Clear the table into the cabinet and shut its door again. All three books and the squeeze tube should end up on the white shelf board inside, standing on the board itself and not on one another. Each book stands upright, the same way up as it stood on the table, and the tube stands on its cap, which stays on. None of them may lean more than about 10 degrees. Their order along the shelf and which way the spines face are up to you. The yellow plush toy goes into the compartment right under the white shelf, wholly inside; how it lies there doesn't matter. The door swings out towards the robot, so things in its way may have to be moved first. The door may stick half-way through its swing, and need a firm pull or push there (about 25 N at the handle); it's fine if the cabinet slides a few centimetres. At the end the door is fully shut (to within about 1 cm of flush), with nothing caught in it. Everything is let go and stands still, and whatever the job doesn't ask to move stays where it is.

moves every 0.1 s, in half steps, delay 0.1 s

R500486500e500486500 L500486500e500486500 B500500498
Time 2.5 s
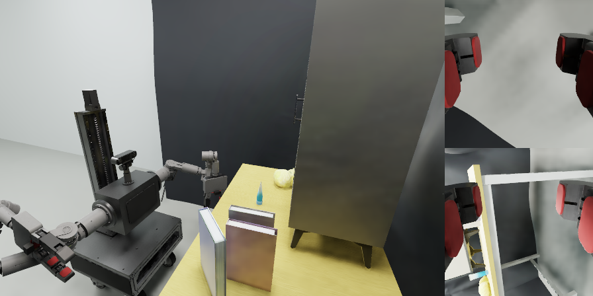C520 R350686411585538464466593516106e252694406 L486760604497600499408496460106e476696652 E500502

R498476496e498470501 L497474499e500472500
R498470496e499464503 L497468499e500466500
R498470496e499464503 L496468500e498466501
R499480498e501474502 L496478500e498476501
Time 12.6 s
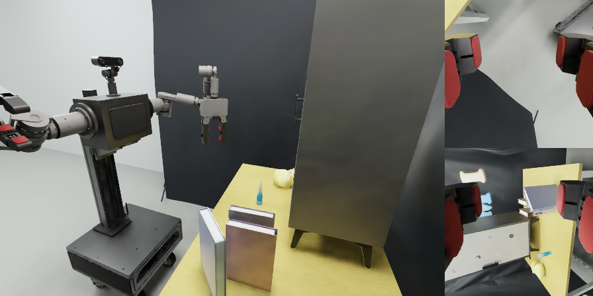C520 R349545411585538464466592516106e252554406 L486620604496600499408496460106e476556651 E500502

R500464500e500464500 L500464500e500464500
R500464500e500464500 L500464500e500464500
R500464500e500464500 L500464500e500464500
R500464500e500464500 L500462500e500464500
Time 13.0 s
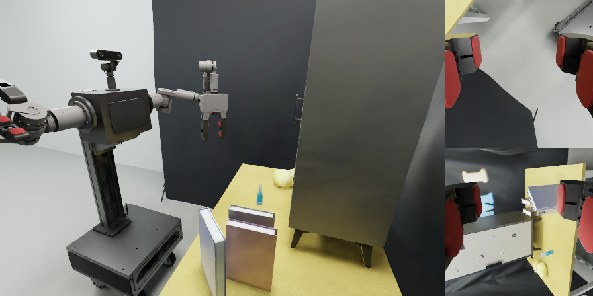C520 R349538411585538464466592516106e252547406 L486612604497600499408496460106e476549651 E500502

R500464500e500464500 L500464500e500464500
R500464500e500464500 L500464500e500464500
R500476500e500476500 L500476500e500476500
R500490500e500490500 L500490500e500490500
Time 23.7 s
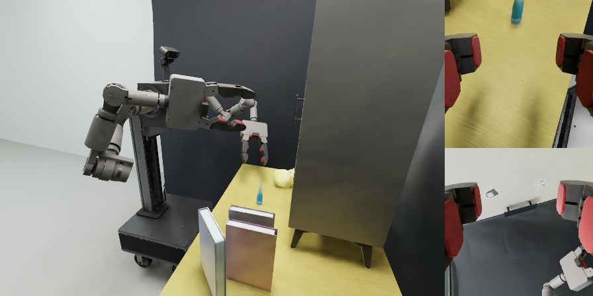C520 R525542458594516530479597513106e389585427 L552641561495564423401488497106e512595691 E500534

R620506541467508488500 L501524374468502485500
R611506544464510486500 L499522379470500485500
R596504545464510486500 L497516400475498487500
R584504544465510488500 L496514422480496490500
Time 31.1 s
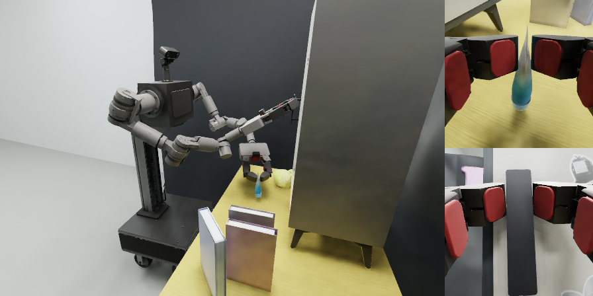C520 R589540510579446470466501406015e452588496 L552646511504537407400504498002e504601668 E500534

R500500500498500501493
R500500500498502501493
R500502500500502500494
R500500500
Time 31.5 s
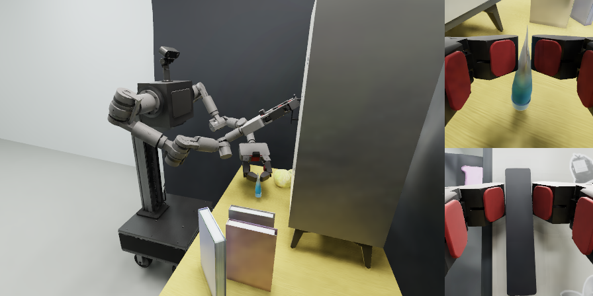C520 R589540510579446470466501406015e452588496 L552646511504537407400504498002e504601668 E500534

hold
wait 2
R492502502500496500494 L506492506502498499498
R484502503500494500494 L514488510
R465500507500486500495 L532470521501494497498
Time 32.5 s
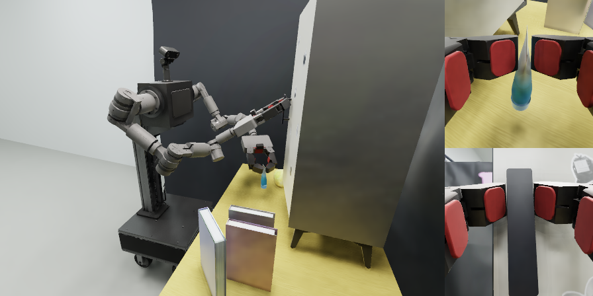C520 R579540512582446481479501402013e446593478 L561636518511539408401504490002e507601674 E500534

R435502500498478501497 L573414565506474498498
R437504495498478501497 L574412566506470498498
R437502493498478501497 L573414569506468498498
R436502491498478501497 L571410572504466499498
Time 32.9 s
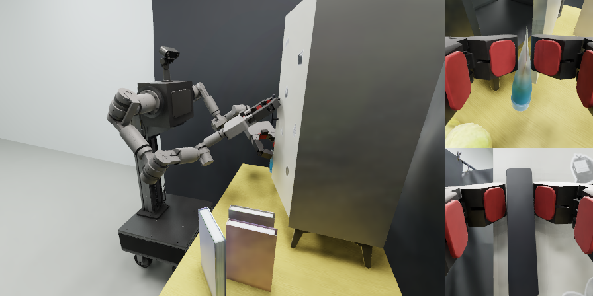C520 R564540513584446497497501400013e435594458 L577617532531543415405507469002e508600677 E500534

R437502489498478501497 L568408573504464499498
R437502487500478500497 L562408575504460499498
R436502485500478500495 L560406575502458499498
R438502482498478501492 L553404580502456499498e524456457
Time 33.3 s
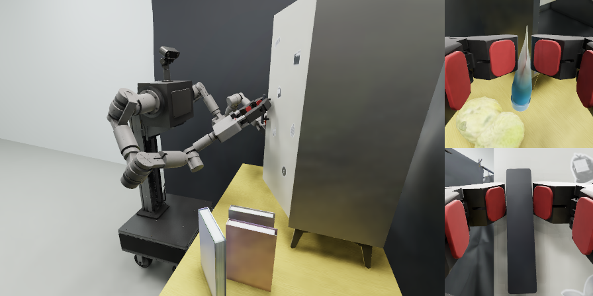C520 R551541511584446511514501401020e422589442 L592597549553544428418508444002e509597671 E500534

R437500480498478501488 L546406584501456497498e529444459
R438500478498478501487 L539404590499454496498
R440500475497478499487 L532408593498452494498
R441500473497480499487 L520414588496456493498
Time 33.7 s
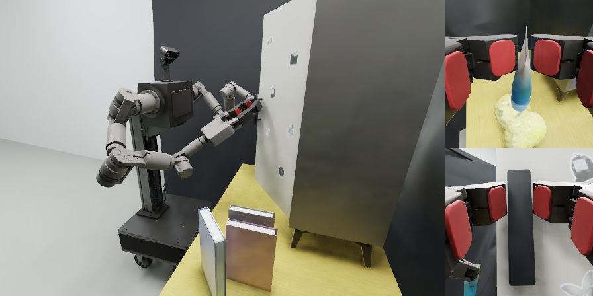C520 R541541508581447524529501404022e409580430 L600581564572544446437508423002e513588663 E500534

R440498471500482500490 L512422584496460493498e521442472
R443500466500486500490 L505440570496468495498e523444486
R444500463497488499490 L502450554496474495498
R448500462497488499490 L501468535497484497498
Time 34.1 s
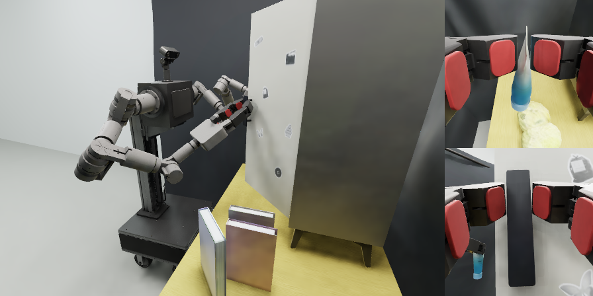C520 R527541501577447535543502410020e395570423 L602564582587539469464508407002e516577655 E500534

R450500461497488499490e441474492 L498480521497490499498
R451500457497490499491e444478495 L499492511
R451502457498490501492 Le509490510
R454500454498492501493 Le511492513
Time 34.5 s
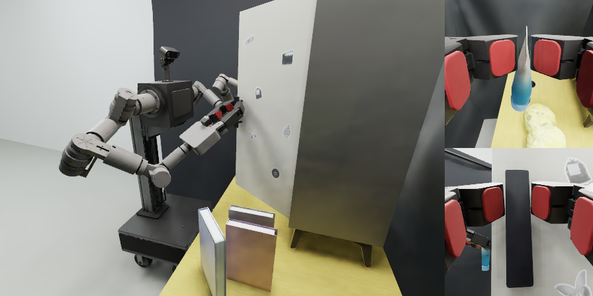C520 R518541494573446542550501413016e385565421 L602561586589538475470507405002e516574652 E500534

R457500451499492498495
R459500450499492498500
R461500450498492501500
R464500446498492501500
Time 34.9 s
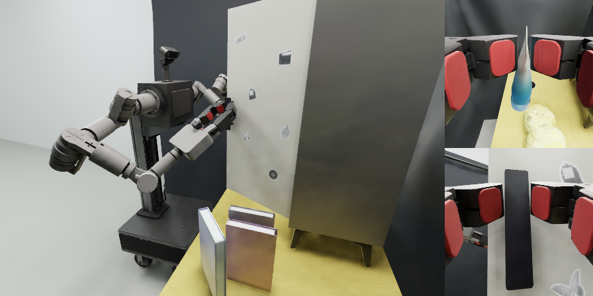C520 R507541482570446547556501417011e378560421 L602561586589538475470507405002e517573653 E500534

R466500446497492499497
R470500445499494498497
R472502444500494500497
R473502441498494501497
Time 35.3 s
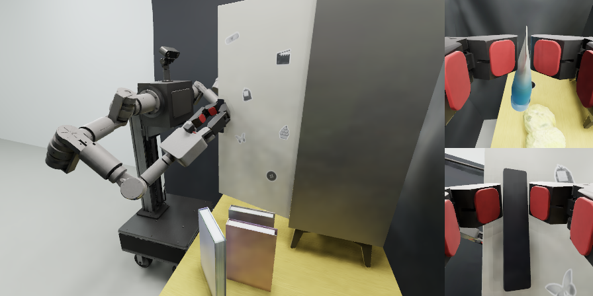C520 R501541472567446551561501420008e375558421 L602561586589538475470507405002e517573653 E500534

R475500441497494499497
R479500442499494498497
R482502438500494500497e513520502
R488502456e511518503
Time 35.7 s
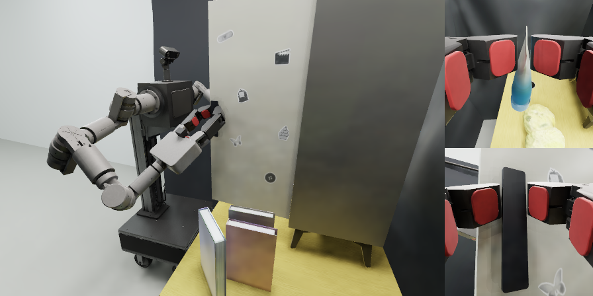C520 R495540457565446554564500423004e377558421 L602561586589538475470507405002e517573653 E500534

R493506471
R496500489
hold
hold
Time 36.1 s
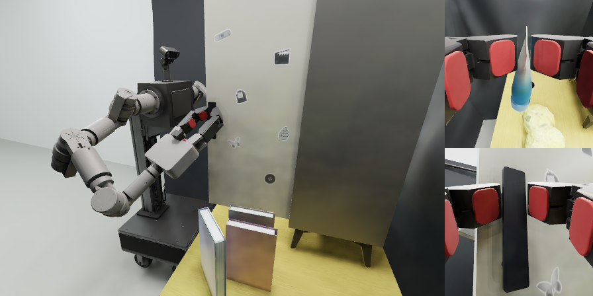C520 R494541452564446555565501424004e378560421 L602561585589538475470507405002e517573653 E500534

hold
R500502494498500501540
R498502486498500501540
R494502483500500500540
R492500482500498500540
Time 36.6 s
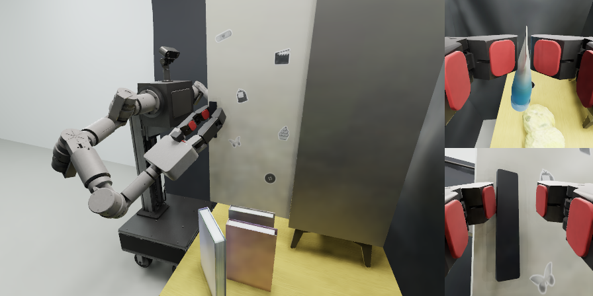C520 R493542450564447555565500424054e378561421 L602561585589538475470507405002e517573653 E500534

R495498477500500500540
R492498482500500500525
R493500483500500500513
R493500485500500500505
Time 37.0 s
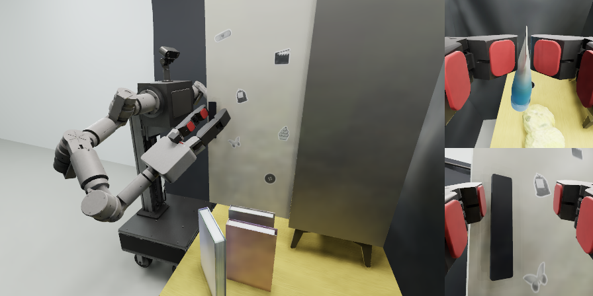C520 R492542445565447555565500424104e380561421 L602561585589538475470507405002e517573653 E500534

R491502486
R489506485
R480512477
R471518469
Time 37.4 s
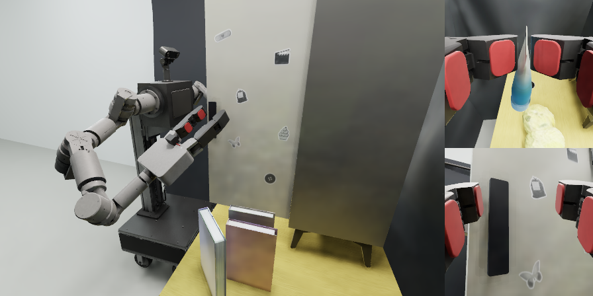C520 R490542442565447555565500424106e381563421 L602561585589538475470507405002e517573653 E500534

R457532459501502502500
R447544454501506504500
R450542470500518506500
R455536485498526507500
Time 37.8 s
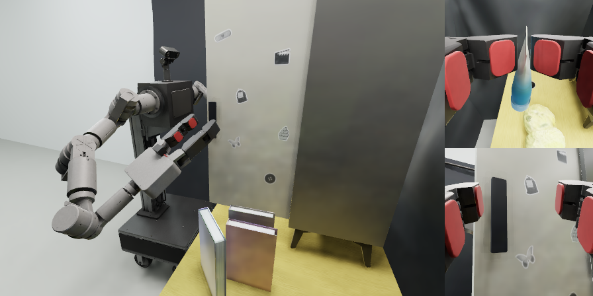C520 R482549434568448552562501421106e381565422 L602561586589538475470507405002e517573653 E500534

R461530496496528508500
R463524503496528508500
R465520509497530509500
R464516514497530509500
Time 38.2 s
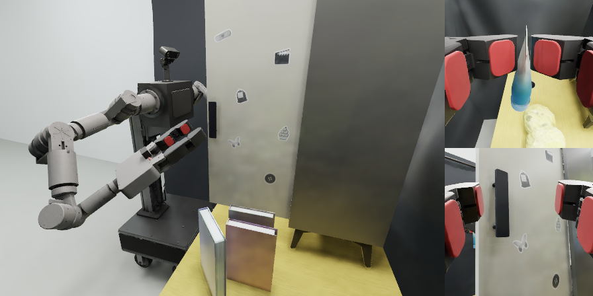C520 R475554434577451541547501412106e366555422 L602561586589538475470507405002e517573653 E500534

R464514518495530512500
R464514520495532512500
R468512519496530514500
R472510517496528514500
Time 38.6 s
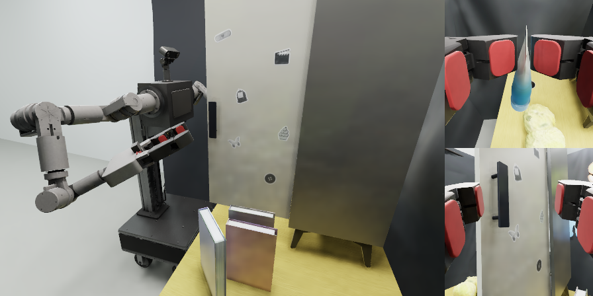C520 R466558438589459521524501403106e357538426 L602561586589538475470507405002e517573653 E500534

R480506511497518509500e509460503
R487502506500510506500e514478498
R493500504
R497502503
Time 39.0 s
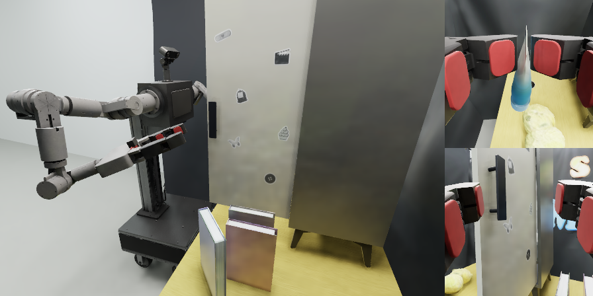C520 R463559440593465511511501401106e357530427 L602561586589538475470507405002e517573653 E500534

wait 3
B500495497
B499490494
B499486492
B499482491
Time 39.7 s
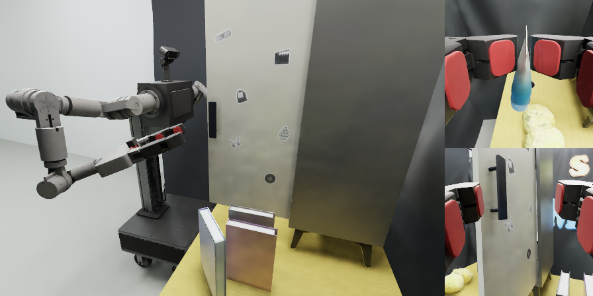C520 R462559439593466510511501401106e357530426 L602561585589538475470507405002e517573652 E500534

B498480489
B498480488
B498479488
B498479488
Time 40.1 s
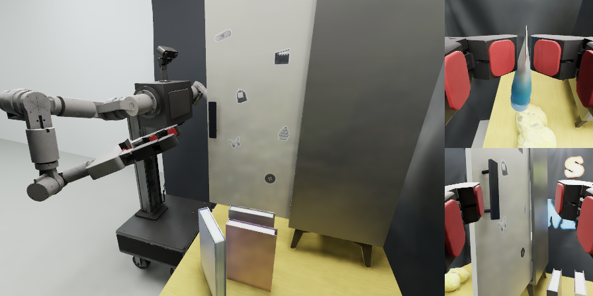C520 R457559434594466508509501400106e352530423 L600561577588538473468507405002e516573645 E500534

B498479488
B498480488
B498480488
B498480488
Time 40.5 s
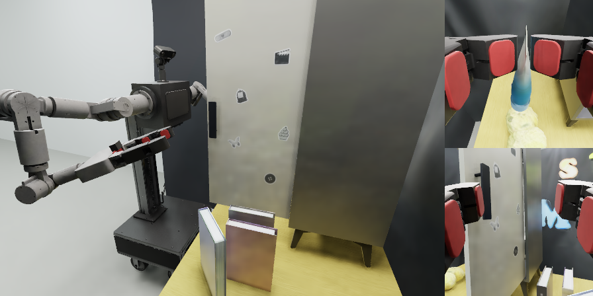C520 R452559428594466506507501400106e346530419 L598561568588538471466507406002e515573638 E500534

B498480488
B498480488
B498480488
B498480488
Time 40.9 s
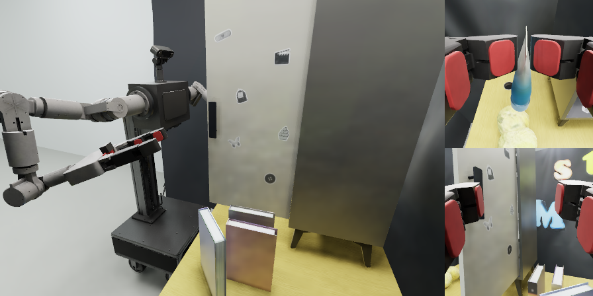C520 R447559423594466505505501400106e342530416 L595561560587538470465507407002e515573632 E500534

B497479488
B497479488
B497479488
B497479488
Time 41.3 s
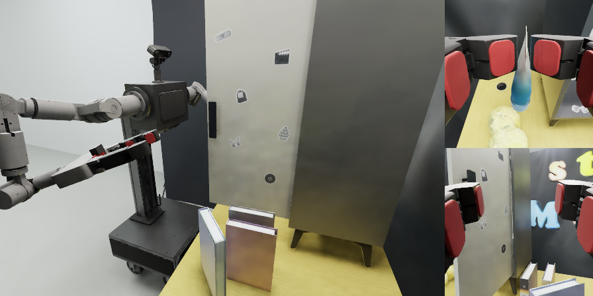C520 R441559417594466503503501400106e335530412 L592561550587538467462507408002e513573624 E500534

B497480488
B497480488
B497480488
B497480488
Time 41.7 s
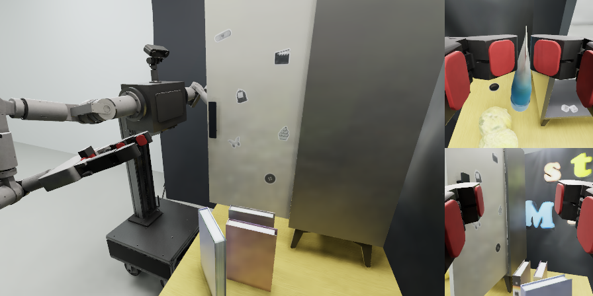C520 R435559411594466501501501400106e329530409 L590561542586538466460507408002e512573617 E500534

B497480488
B497479488
B497479488
B497479488
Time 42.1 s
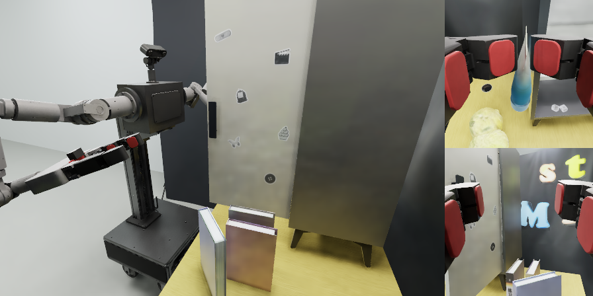C520 R430559407594466499499501400106e324530407 L587561534585538464459507409002e511573611 E500534

B497479488
B497480488
B497480488
B498480488
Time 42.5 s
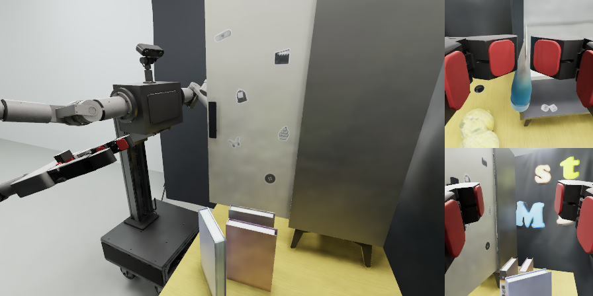C520 R424559402594466497497501400106e318530403 L583561526584538462457507410002e509573604 E500534

B498480488
B498479488
B497479488
B497479488
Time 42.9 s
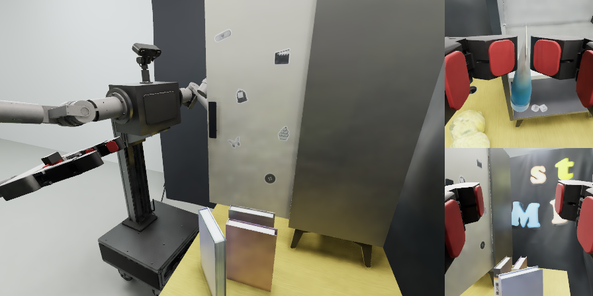C520 R419559397594466495495501400106e313530401 L580561517584538461455507411002e507573597 E500534

B497480488
B498485491
B498490494
B498494497
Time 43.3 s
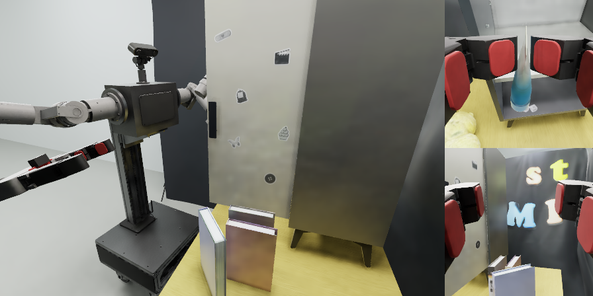C520 R412559391594466493493501400106e306530398 L576561508583538459453507412002e505573590 E500534

hold
hold
hold
hold
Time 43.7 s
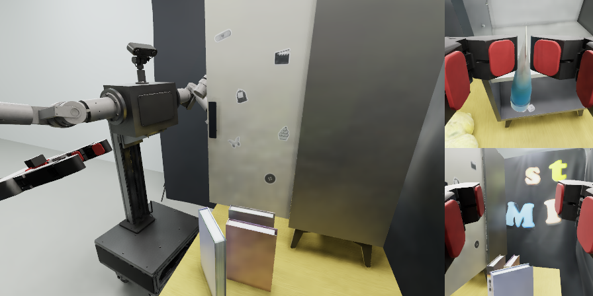C520 R411559391594466493492501400106e305530397 L575561507583538458453507412002e504572588 E500534

L502498492500496500498
L503498485498492501498
L512496468494484506498
L521496454490478508498
L545498453494484506498
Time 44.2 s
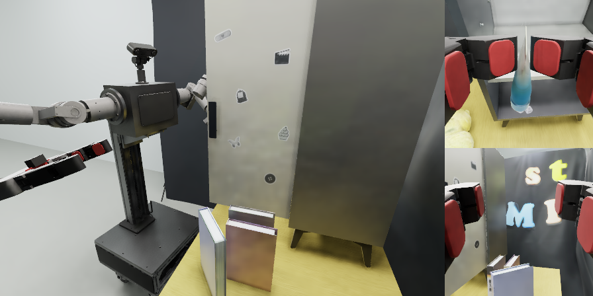C520 R411559391594466493493501400106e305530397 L577562504584539463458505409002e502570584 E500534

L570504457496492502498e509454495
L589514463e523462513
L597518465
L586514469
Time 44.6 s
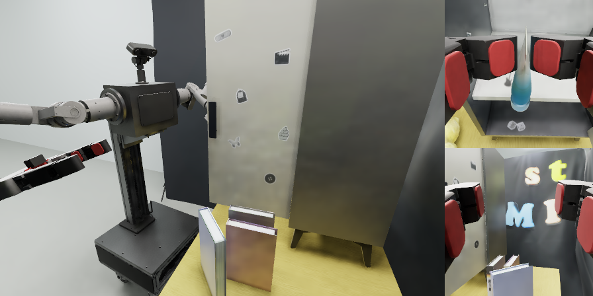C520 R410559390594466492492501400106e305530397 L592563493586540468465501406002e502561581 E500534

L574512473
L551518481
L533526489e505490504
L517528493e505500504
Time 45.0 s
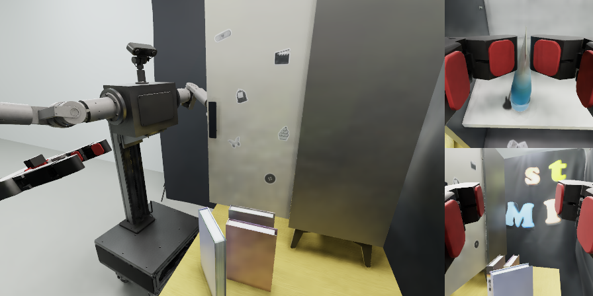C520 R410559390594466492492501400106e305530397 L606567488586539468465501406002e503558582 E500534

L506526499
L503514501
L500504500
hold
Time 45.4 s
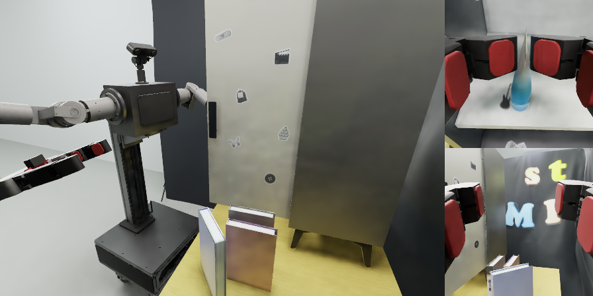C520 R410559390594466492492501400106e305530397 L607571488586540468465500406002e504559583 E500534

hold
L500504500
L500508500
L500504500
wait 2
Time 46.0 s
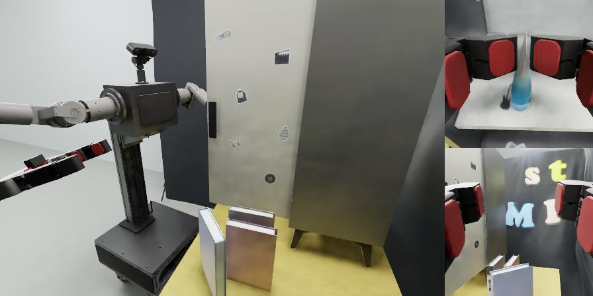C520 R410559390594466492492501400106e305530397 L607571488586539468466500406002e504559583 E500534

hold
L500502500
L500506500
L500504500
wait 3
L499502503501498502540
L498500501500500500540
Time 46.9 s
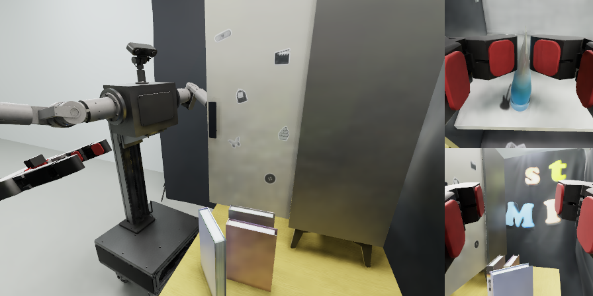C520 R410559390594466492492501400106e305530397 L607571488586539468466500406007e504559583 E500534

L497500499500500500540
L498500501500500500540
L498498501500500500540
L498498501500500500530
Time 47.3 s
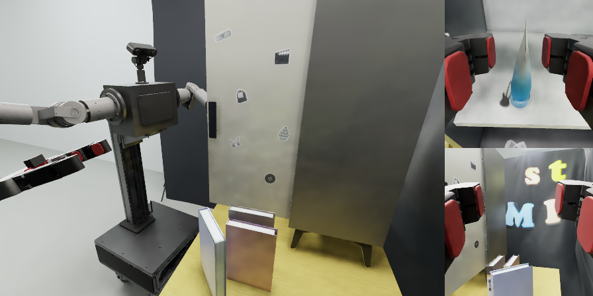C520 R410559390594466492492501400106e304530397 L607572488586540469466500406077e504560583 E500534

L498498501500500500515
hold
L492500502
L485502506
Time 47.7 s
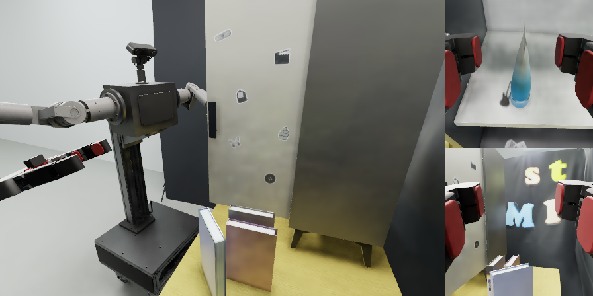C520 R410559390594466492492501400106e304530397 L607572488586540468466500406106e504560583 E500534

L459500516
L434498525
L407496535
L389496543
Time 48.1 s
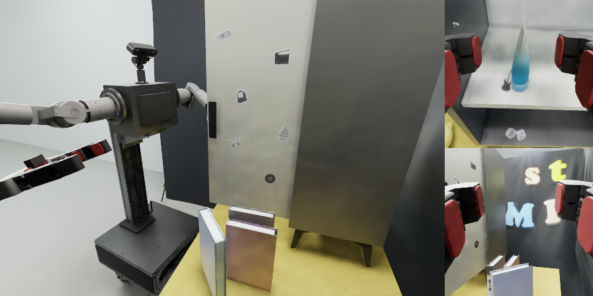C520 R410559390594466492492501400106e304530397 L599571491586540468466500406106e504563584 E500534

L403520556491496509500
L423540568482494517500
L469574576474486523500
L504598578468478529500
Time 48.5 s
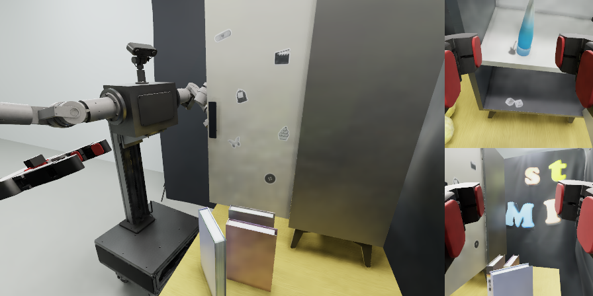C520 R410559390594466492492501400106e304530397 L578576503584543467469489406106e501575586 E500534

L520610578467472532500
L522608577468468529500e495558544
L519606576470466528500e493550541
L516606578471464525500
